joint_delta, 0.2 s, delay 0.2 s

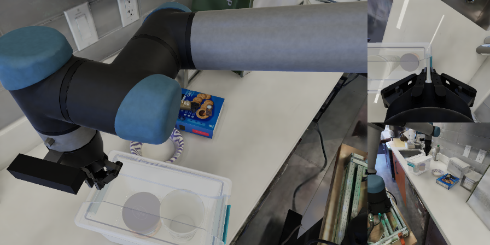R joints -150 -68 79 -104 -90 268, 502 442 168, 3 3 -100, 85 53 4, 11. Camera 223 471 607, 46 -44 -77, -69 -72 0

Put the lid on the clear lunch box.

R500511495498500500489
